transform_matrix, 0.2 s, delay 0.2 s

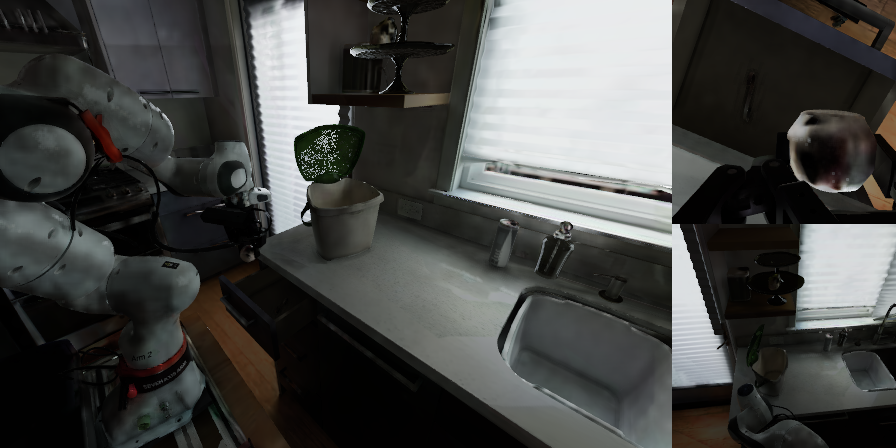R 304 139 76, -1 -2 -100, -46 89 -1, 53. Camera 5 -587 541, 61 66 -44, 73 -68 -1
matrix: -0.890 -0.455 -0.006 0.304 -0.455 0.890 -0.019 0.139 0.014 -0.014 -1.000 0.076; gripper: 0.053

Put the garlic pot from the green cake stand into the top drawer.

matrix: -0.890 -0.456 -0.003 0.299 -0.456 0.890 -0.003 0.140 0.004 -0.001 -1.000 0.074; gripper: 0.012
